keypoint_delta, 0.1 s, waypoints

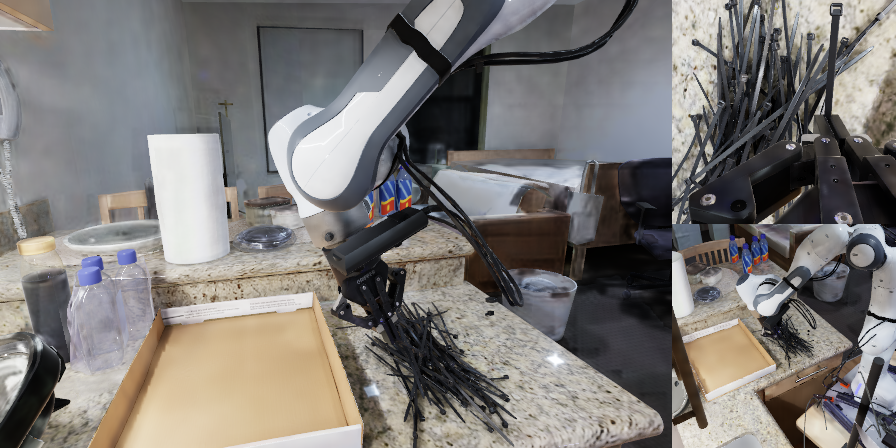R 73 295 492, 39 92 -5, -81 32 -48, 4. Camera 394, -1 24 97, 100 2 0

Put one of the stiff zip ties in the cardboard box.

R501501500496502498503499503
